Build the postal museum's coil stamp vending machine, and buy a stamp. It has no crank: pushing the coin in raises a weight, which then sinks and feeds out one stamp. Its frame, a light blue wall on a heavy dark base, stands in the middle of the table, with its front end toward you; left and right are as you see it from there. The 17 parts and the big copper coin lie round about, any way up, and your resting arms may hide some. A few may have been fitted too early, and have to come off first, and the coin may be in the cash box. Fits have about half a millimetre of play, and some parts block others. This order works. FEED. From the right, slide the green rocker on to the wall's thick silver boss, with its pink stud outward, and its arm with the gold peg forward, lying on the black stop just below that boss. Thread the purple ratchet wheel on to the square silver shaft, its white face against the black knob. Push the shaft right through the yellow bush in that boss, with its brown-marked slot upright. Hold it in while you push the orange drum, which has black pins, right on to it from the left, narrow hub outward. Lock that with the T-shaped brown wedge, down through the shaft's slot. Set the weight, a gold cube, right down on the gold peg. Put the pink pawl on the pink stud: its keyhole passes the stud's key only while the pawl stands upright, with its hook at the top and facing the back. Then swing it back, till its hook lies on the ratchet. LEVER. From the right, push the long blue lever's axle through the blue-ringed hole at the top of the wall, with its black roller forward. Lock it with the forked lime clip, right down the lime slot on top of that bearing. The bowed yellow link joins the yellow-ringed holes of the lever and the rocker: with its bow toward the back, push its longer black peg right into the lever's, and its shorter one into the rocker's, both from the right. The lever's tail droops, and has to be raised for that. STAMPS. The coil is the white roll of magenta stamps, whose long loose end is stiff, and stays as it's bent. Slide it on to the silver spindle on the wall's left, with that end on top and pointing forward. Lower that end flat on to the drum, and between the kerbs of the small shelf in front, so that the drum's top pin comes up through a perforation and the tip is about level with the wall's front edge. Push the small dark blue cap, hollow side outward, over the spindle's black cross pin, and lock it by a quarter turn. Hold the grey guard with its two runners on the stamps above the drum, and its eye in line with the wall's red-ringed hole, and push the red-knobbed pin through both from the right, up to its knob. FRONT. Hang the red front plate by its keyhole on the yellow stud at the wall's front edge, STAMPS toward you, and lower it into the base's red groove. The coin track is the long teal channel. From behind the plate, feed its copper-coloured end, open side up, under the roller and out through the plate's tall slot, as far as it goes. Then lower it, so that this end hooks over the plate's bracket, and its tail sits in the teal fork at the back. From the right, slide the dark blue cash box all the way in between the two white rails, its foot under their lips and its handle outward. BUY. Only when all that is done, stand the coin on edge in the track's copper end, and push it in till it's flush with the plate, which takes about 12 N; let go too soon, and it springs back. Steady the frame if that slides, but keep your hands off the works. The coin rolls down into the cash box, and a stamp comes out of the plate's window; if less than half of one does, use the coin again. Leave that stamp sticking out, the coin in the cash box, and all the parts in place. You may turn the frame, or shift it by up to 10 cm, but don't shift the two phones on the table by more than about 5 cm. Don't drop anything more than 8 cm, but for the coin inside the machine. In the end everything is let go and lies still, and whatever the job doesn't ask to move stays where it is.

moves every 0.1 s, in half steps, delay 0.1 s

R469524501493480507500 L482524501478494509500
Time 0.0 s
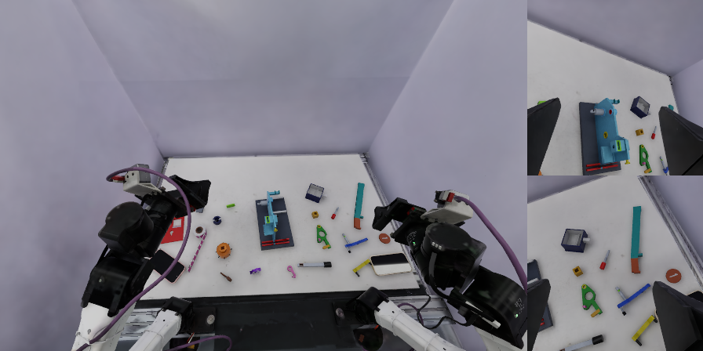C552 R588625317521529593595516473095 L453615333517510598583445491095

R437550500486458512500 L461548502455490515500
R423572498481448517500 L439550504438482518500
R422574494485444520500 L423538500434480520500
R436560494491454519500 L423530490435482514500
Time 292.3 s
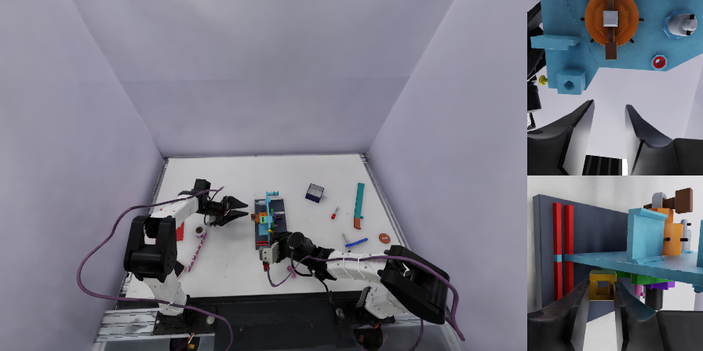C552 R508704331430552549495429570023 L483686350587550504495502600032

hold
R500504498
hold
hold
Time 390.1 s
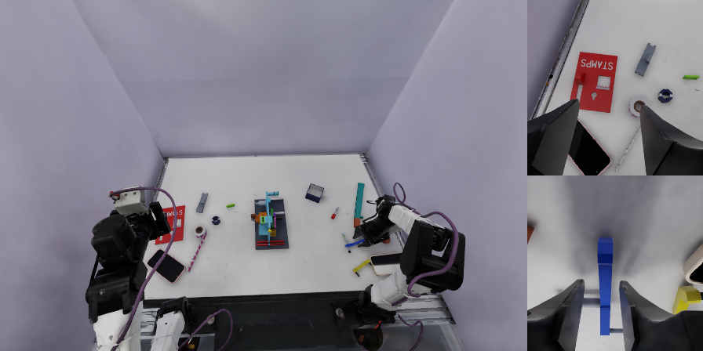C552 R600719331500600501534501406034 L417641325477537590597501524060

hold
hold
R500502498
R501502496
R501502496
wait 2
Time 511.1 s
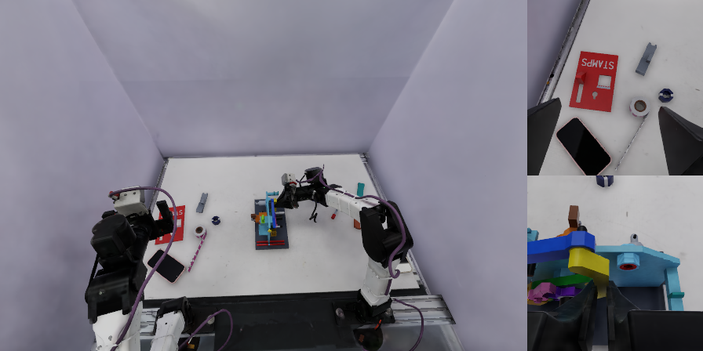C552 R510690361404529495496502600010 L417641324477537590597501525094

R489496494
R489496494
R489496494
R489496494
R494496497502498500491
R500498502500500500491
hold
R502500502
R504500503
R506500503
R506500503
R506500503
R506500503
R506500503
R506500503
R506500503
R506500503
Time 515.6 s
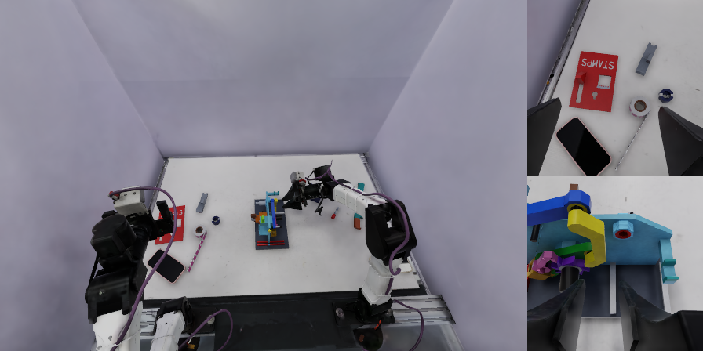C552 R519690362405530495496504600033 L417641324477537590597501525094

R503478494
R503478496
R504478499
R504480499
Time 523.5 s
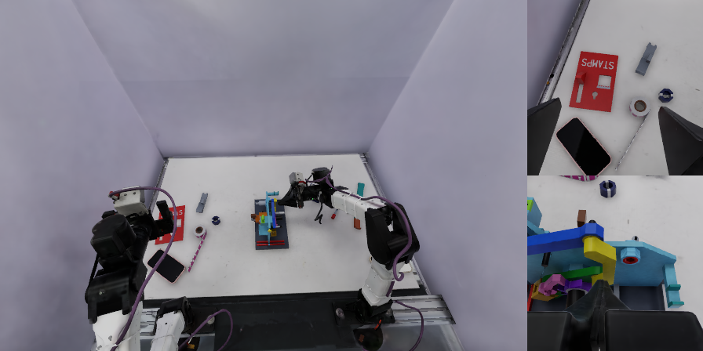C552 R514686360402521495495502600000 L417641324477537590597501525094

R520488503
R520488503
R519488505
R517488505
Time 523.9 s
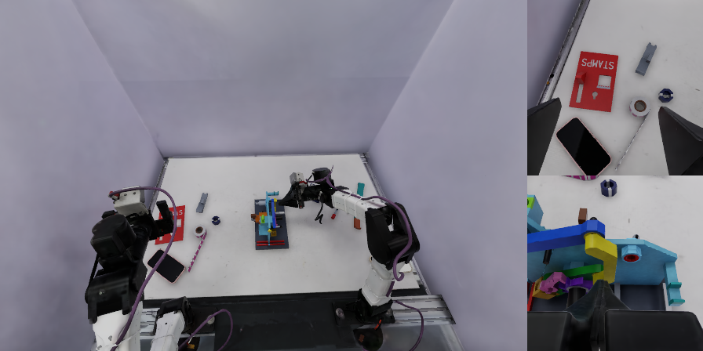C552 R515686360402521494495502600000 L417641324477537590597501525094

R512488504
R502488502
R498488502
R497492504
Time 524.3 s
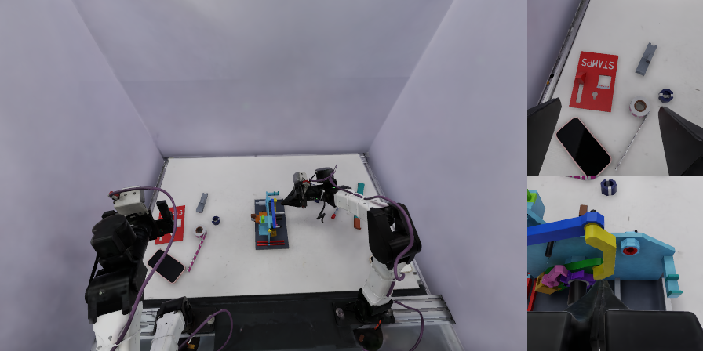C552 R517686360402520494495503600000 L417641324477537590597501525094

R497494504
hold
hold
hold
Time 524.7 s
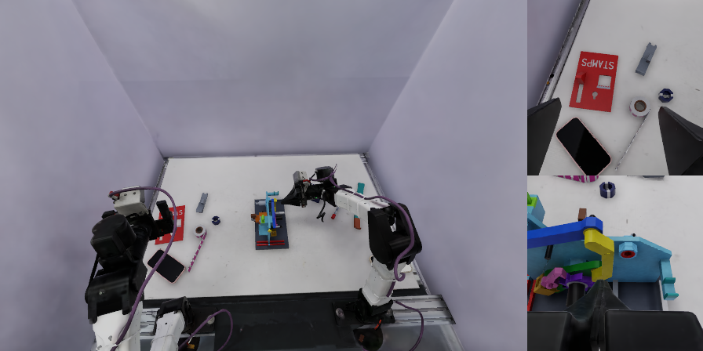C552 R517684360402520494495502600000 L417641324477537590597501525094

hold
L497518508485510516500
L496536514473520532500
L498560524456532548500
L500576528444540556500
L500584528440546561494
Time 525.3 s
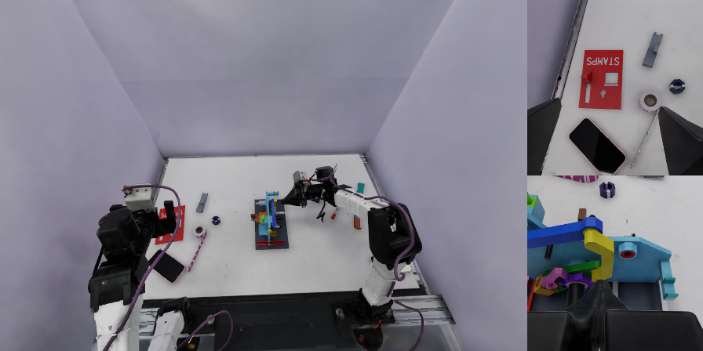C552 R517684360402520494495502600000 L418646327481544588598515514094

L498584522439550563494
L501576518443554566491
L503572517445558564495
L508566513447562562493
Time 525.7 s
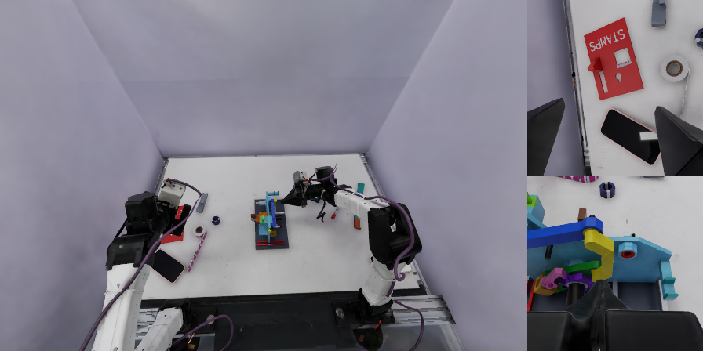C552 R517684360402520494495502600000 L420660334487564575589541481086

L506566511446564560500
L511566510446566560494
L511564508446570558500
L515560506448572557500
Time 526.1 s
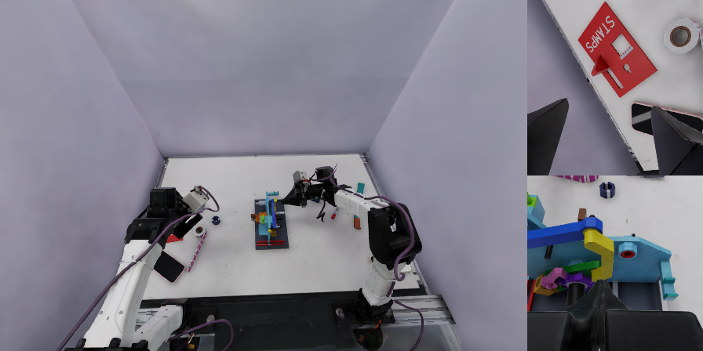C552 R517684360402520494495502600000 L423671337490579561564552444079

L515558506449574553500
L517558505449576551500
L518558503449576551500
L520560499450578549500
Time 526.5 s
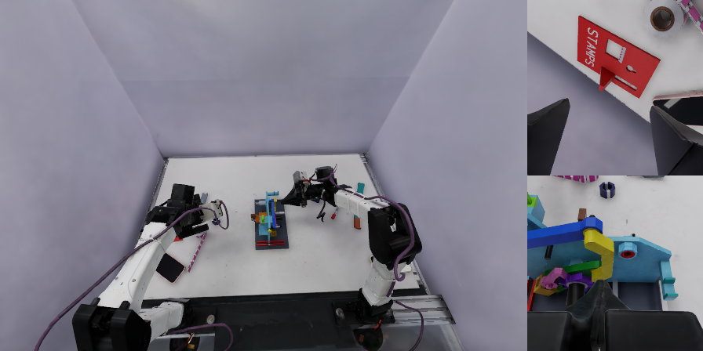C552 R517684360402520494495502600000 L427681340490589545526546415078

L523560498448580546500
L523562494448580544500
L524564492447580542500
L524564492452574537500
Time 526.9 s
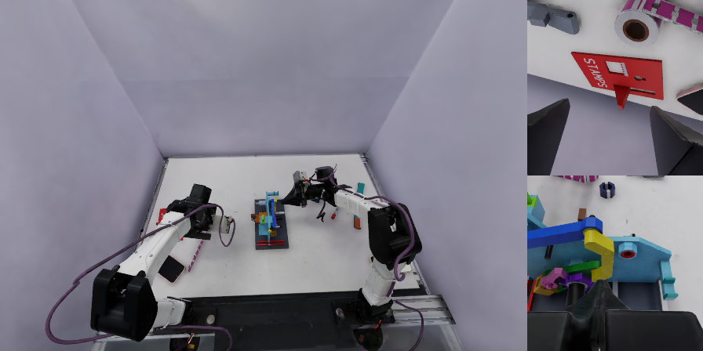C552 R517684360402520494495502600000 L432691342486594530484528405078

L521564493456568533500
L504566486464548525500
L489568480471530520500
L481552477480516513500
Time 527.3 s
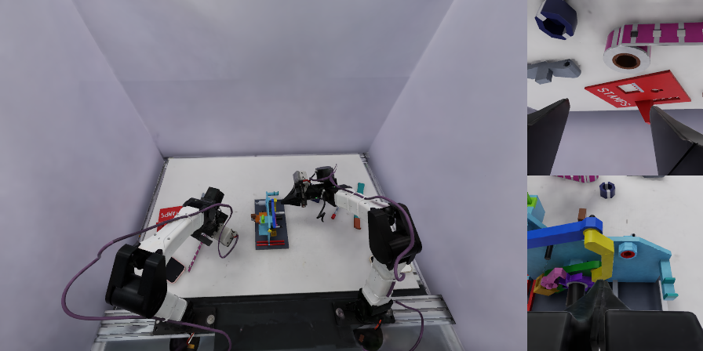C552 R517684360402520494495502600000 L437701343481596519454508412078

L482538473482508511500
L483520477487504508500
L485514477489502508500
L483516477487500508500
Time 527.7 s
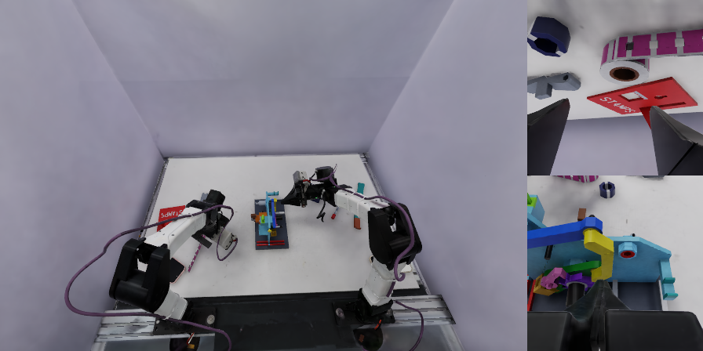C552 R517684360402520495495502600000 L436704343480596517449505414078

L484516475487500508500
L484514475487500506500
L489510478489500504500
L491506480491500503500
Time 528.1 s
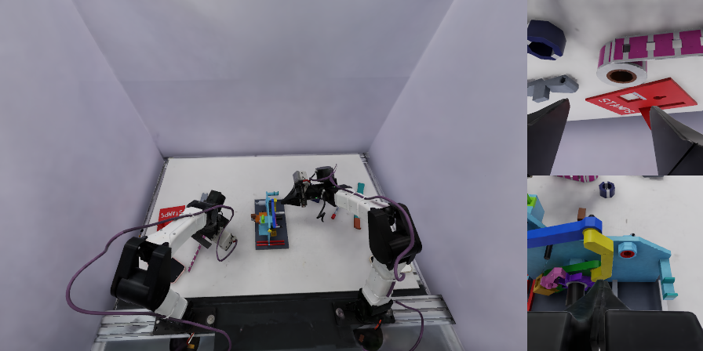C552 R517685360402520495495502600000 L436706342478596515449502414078

L494504487
L495502491
L497500495
hold
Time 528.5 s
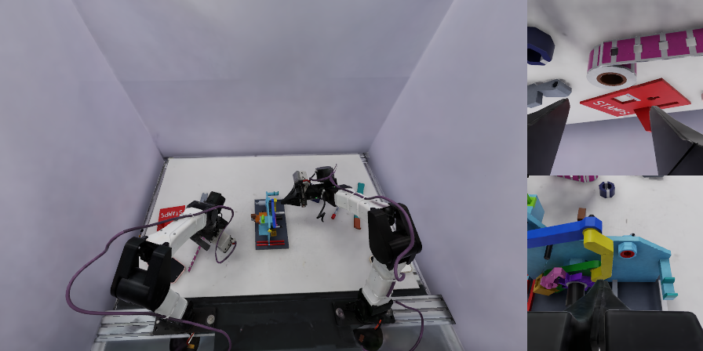C552 R517685360402520495495502600000 L435706340477597512448499414078

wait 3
L496516510504500499500
L492532515
L489540520507500497500
L492538525507502497500
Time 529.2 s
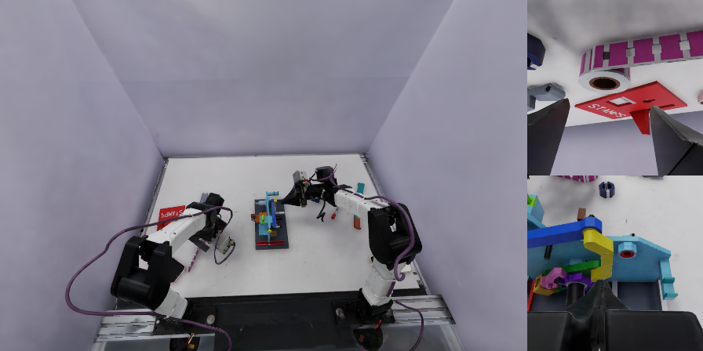C552 R517684360402520495495502600000 L433709339477597510449497414078

L498530528509502495500
L502522527509502495500
L504518523509502495500
L503518517507502497500
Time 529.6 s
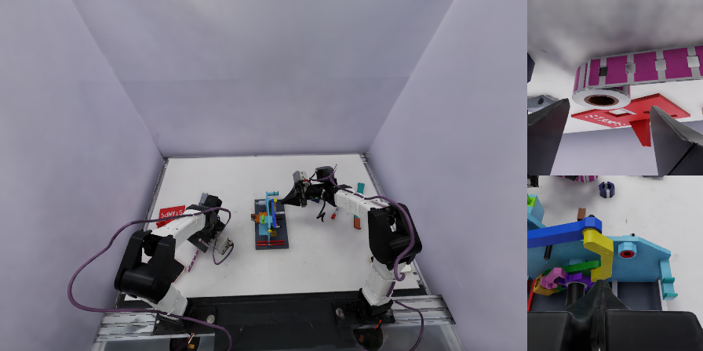C552 R517684360402520495495502600000 L431714340477597511449497414078

L504518515507502497500
L502518512
L502518512505500497500
L504512515
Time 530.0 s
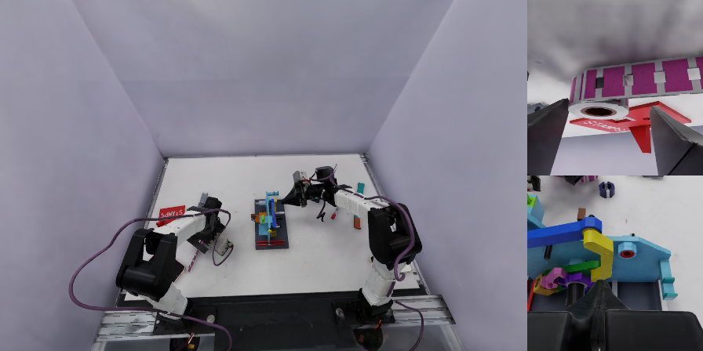C552 R517684360402520495495502600000 L431716340476597510449497414078

L506508515
L506504513
L506502513
L506502511
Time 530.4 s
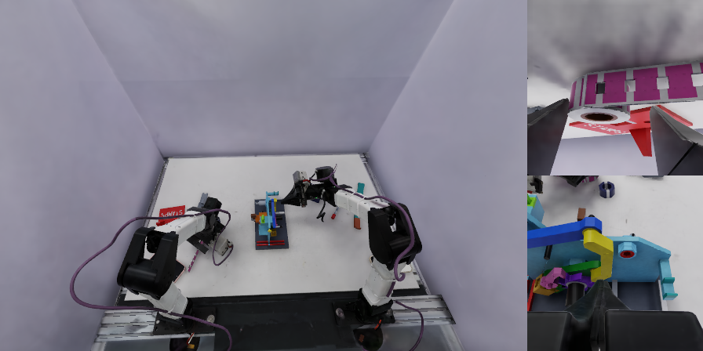C552 R517684360402520495495502600000 L430717341477597511449497414078

L506502511
L505502509
L505502507
L503502505
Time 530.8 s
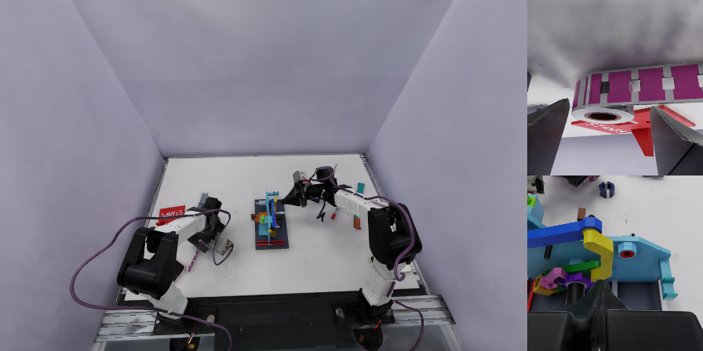C552 R517684360402520495495502600000 L431717342477597512449499414078

hold
hold
L502500498498500500463
L502500498498500500463
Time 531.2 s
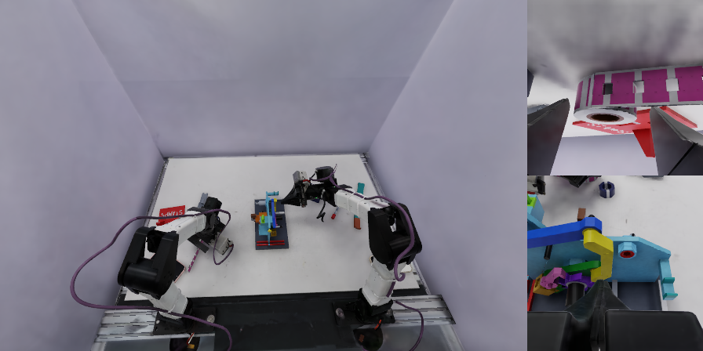C552 R517684360402520495495502600000 L431718342477596513449499414073

L502500498498500500474
L502498500500500500489
L502498500500500500489
L502498500500500500489
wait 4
L500478490496500501490
L497456481489500502490
L514440486492496489490
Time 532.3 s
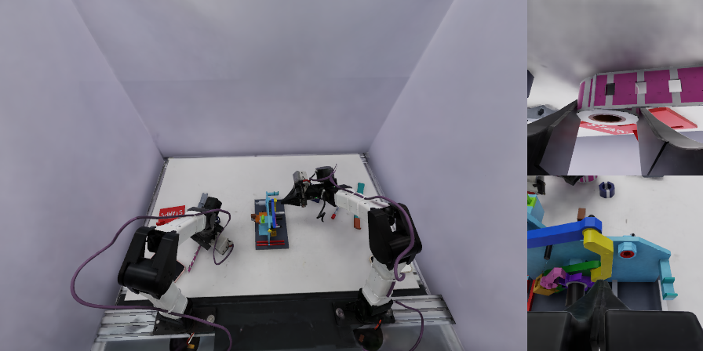C552 R517684360402520495495502600000 L431718341477597511449498414053

L532424501496492473490
L564422516500482449490
L587428524497476431490
L602432533493470416490
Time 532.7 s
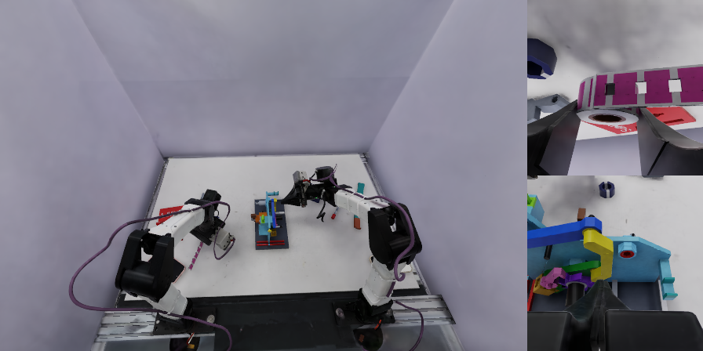C552 R517684360402520495495502600000 L436709343489599508451502413053

L614434536489468407490
L621444542485468402490
L624450546484470400490
L622458550482474396490
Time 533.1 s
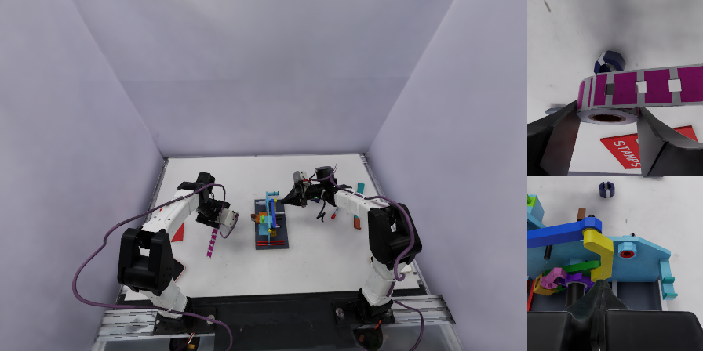C552 R517684360402520495495502600000 L450700352528596508467517407053

L620458558485476394490
L611468564485480392490
L604474571489484393490
L590480571490486395490
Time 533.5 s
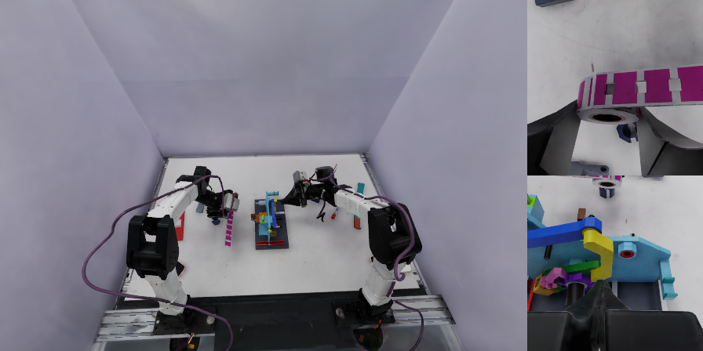C552 R517684360402520495495502600000 L464699359565576505487517402053

L578482567492488399490
L565482561494492412490
L555486549494494424490
L559486522494500446490
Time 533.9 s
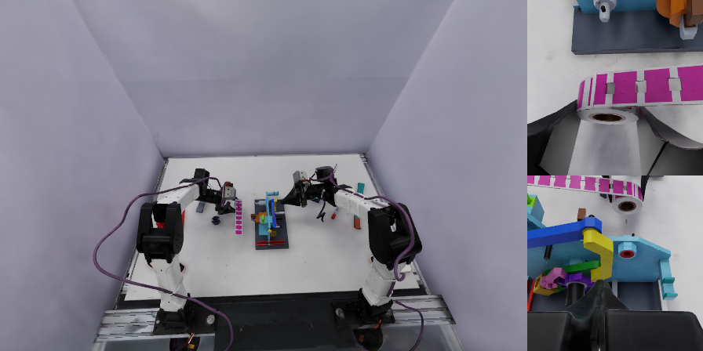C552 R517684360402520495495502600000 L473703368589546507502512401053

L565484498496504463490
L554474492500506476490
L541470494503506480490
L529466497505506485490
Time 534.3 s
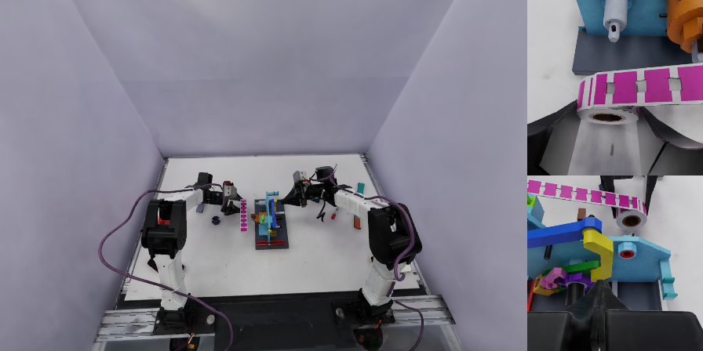C552 R517684360402520495495502600000 L479706369594534507505506400053

L516470499504504486490
L513472496504504486490
L513472494504504486490
L511474494504504488490
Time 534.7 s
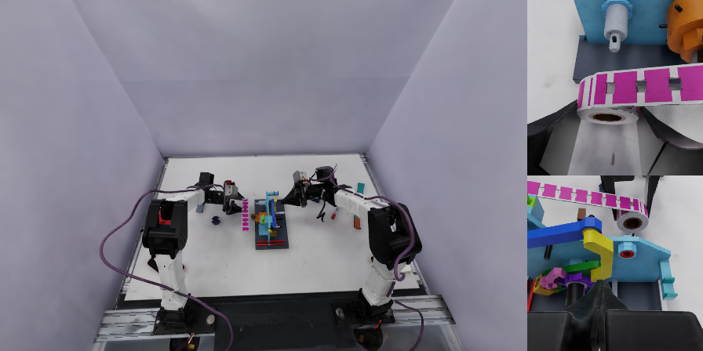C552 R517684360402520495495502600000 L480705369595531507505506400053

L509476495503504492490
L506476501505502497490
L504482501
L502486502
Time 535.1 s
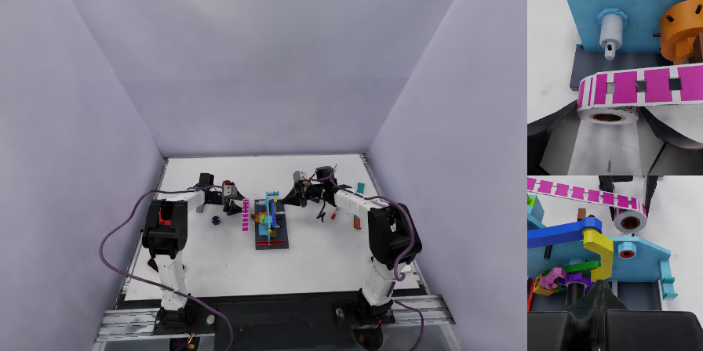C552 R517684360402520495495502600000 L481703368596527506504506400053

L502492502
hold
L500504500
L500504502
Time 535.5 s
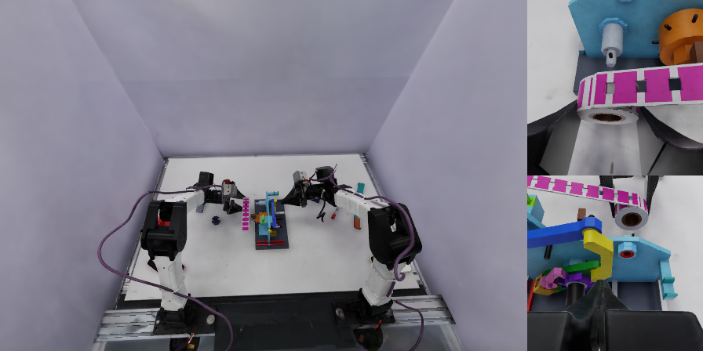C552 R517684360402520495495502600000 L481701368596527506504508400053

L500504502
L498504502
L498504502
L498504502
L498504502
L498504502
L498504502
L500504502
hold
L498504502
L504504501
L510504502
L516504503
L520504503
L519506505
L517508505
